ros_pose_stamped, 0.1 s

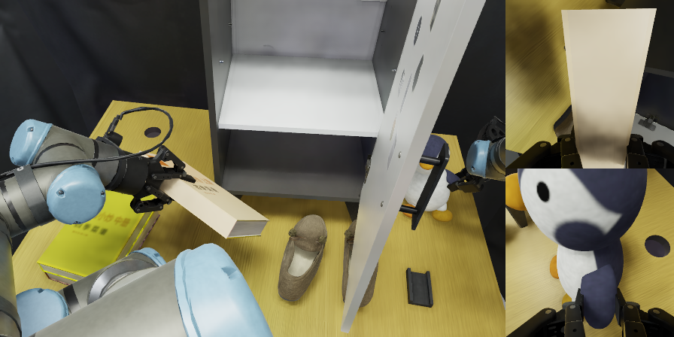R 618 -420 103, 22 49 -85, 91 -41 0, 35. L 344 223 277, 42 -59 -69, 58 -40 71, 42. Camera -198 7 926, 69 9 -72, 14 -99 1
right_pose: {position: {x: 0.6179, y: -0.4196, z: 0.1029}, orientation: {x: -0.808, y: -0.521, z: -0.231, w: 0.151}}
right_gripper: {position: 0.0354}
left_pose: {position: {x: 0.3443, y: 0.2228, z: 0.2774}, orientation: {x: 0.833, y: 0.385, z: 0.073, w: 0.390}}
left_gripper: {position: 0.0425}

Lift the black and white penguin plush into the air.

right_pose: {position: {x: 0.6178, y: -0.4196, z: 0.1029}, orientation: {x: -0.808, y: -0.521, z: -0.231, w: 0.152}}
right_gripper: {position: 0.0000}
left_pose: {position: {x: 0.3303, y: 0.1765, z: 0.3036}, orientation: {x: 0.819, y: 0.426, z: 0.102, w: 0.370}}
left_gripper: {position: 0.0040}
